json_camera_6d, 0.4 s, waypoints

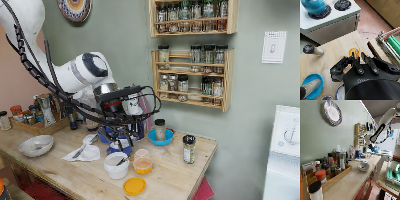R -82 155 683, 36 92 -18, -86 25 -45, 30. Camera 528, -7 -93 -35
{"arm": {"position": [-0.082, 0.155, 0.683], "rotation": [0.370, -0.318, -0.873, -0.857, 0.246, -0.453], "gripper": 0.030}}

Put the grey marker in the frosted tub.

{"arm": {"position": [-0.149, 0.116, 0.705], "rotation": [0.402, -0.262, -0.877, -0.856, 0.232, -0.461], "gripper": 0.064}}
